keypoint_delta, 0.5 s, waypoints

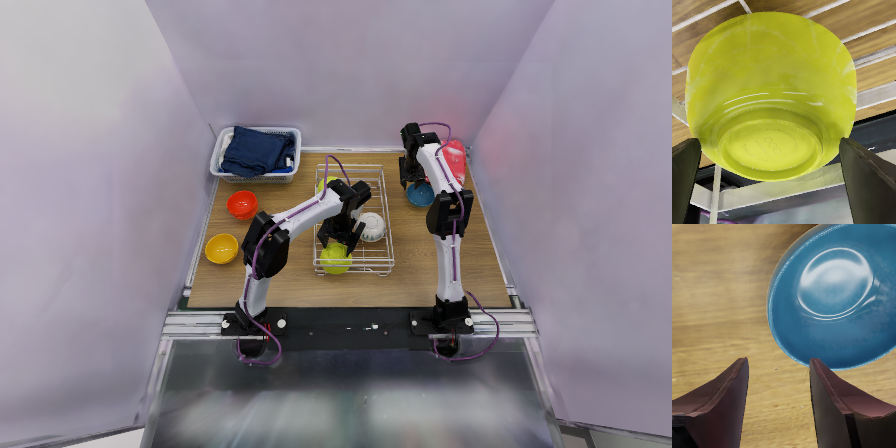R 294 853 658, 15 96 26, 99 -15 -2, 34. L 13 841 387, 4 100 -6, 91 -6 -41, 78. Camera 952, 1 87 49, 100 -1 0

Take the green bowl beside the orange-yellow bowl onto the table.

R500500498496500502505499502 L500500500496500502504500498
